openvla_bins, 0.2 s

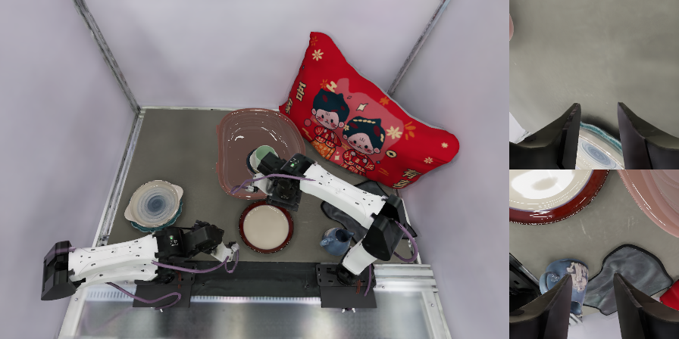R 127 110 885, -1 38 92, 27 -89 37, 39. L -170 208 915, 27 -1 96, -27 96 8, 34. Camera 977, 2 -50 -87

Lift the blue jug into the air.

141 147 123 125 129 105 116 145 134 126 138 144 146 97
